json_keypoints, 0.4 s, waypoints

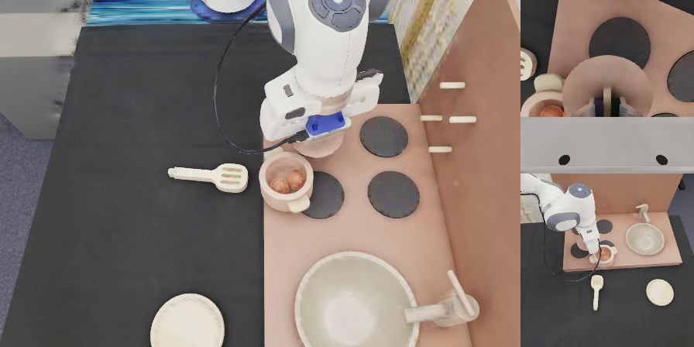R 520 184 143, -2 3 -100, -31 95 4, 7. Camera 912 88 749, -45 -1 -89, 1 100 -1
{"arm": {"points": [522.3, 180.3, 262.4, 524.1, 170.9, 142.0, 515.7, 197.0, 143.0]}}

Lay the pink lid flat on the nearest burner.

{"arm": {"points": [472.7, 194.5, 209.0, 474.2, 183.2, 89.1, 469.4, 202.7, 88.9]}}
